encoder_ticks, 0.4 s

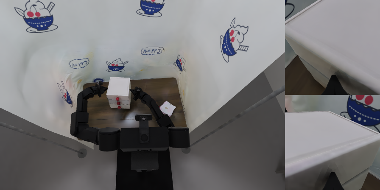R joints -20 0 29 -93 -16 20 29, 470 101 230, 61 78 -14, 79 -61 3, 0. L joints 29 -46 -13 74 58 -60 -43, 489 306 234, 48 -72 -49, -84 -54 -3, 0. Camera -187 12 1384, 47 -1 -88, -3 -100 0
1820,2050,2381,995,1862,2277,2379,0,2374,1520,1899,2887,2713,1367,1555,0

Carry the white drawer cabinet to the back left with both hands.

1681,2010,2430,1177,1807,2334,2306,0,2441,1562,1898,2802,2669,1343,1586,0
